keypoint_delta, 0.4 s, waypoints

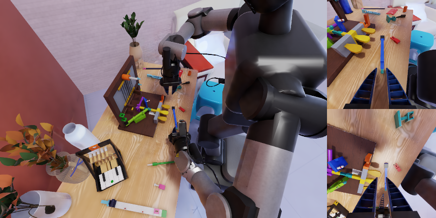R 37 649 561, 0 100 -3, 100 0 10, 21. L 78 757 368, -8 52 85, 100 0 9, 23. Camera 796, -1 83 56, 100 1 0

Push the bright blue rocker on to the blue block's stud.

R500500500495500500504500500 L499526529503499502494499500
